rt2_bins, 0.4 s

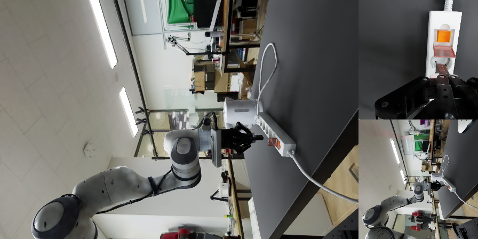R 478 -9 94, 1 -3 -100, -40 92 -3, 0. Camera -25 -579 300, 73 68 11, 7 9 -99

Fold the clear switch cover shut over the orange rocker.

0 130 129 119 128 129 128 254
